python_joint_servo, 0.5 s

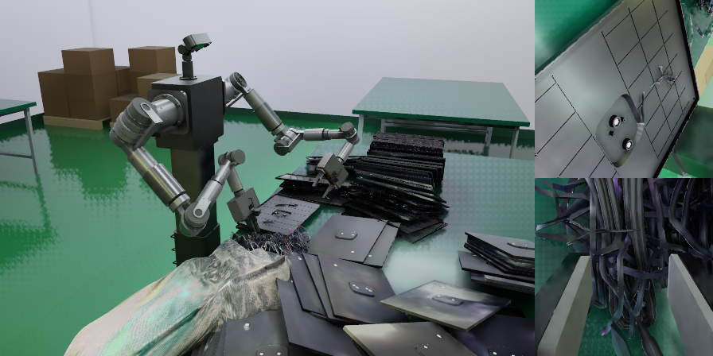R joints 138 -84 -150 -110 25 116 71, 332 -128 77, 42 -2 -91, -5 -100 -1, 26. L joints -129 -82 110 -65 -71 104 8, 501 224 139, -33 -71 -62, -42 -49 77, 80. Camera 944 -1677 905, -32 88 -34, 94 34 0
right.servo_j([2.407, -1.463, -2.612, -1.924, 0.437, 2.024, 1.239])
right.gripper.move(0.026)
left.servo_j([-2.246, -1.437, 1.922, -1.135, -1.241, 1.813, 0.140])
left.gripper.move(0.080)

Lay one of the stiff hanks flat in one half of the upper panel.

right.servo_j([2.342, -1.423, -2.621, -1.901, 0.401, 1.918, 1.139])
right.gripper.move(0.023)
left.servo_j([-2.214, -1.425, 1.972, -1.288, -1.169, 1.801, 0.115])
left.gripper.move(0.079)
